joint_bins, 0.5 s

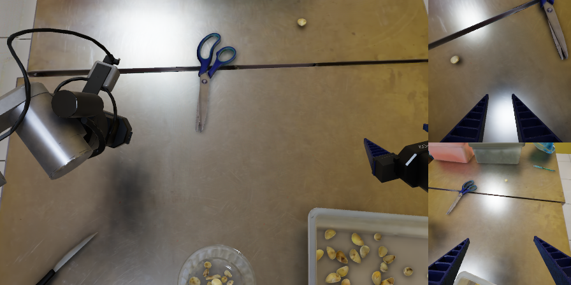R joints -17 -46 -27 -131 -60 92 -81, 432 -312 231, 75 23 -61, 26 -96 -4, 103. L joints -65 57 -56 -93 59 65 55, 525 167 76, 48 -15 -86, -34 -94 -3, 39. Camera 145 -7 864, 40 -2 -92, -1 -100 2

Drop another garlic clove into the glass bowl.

128 128 128 128 128 128 128 255 125 96 146 229 130 96 172 97
